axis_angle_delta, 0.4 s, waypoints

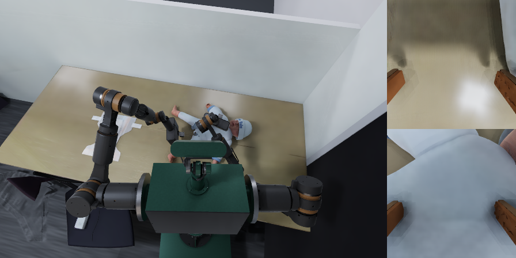R 471 -126 101, 39 -18 -90, -43 -90 -1, 72. L 403 116 28, 1 -20 -98, -100 -7 1, 72. Camera -148 8 1141, 49 1 -87, 1 -100 0

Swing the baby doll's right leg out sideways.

right position: 0.0 0.0 0.0
left position: -2.0 -0.2 0.1; rotation: -0.98 -0.20 0.02 0.5; gripper: 7.2
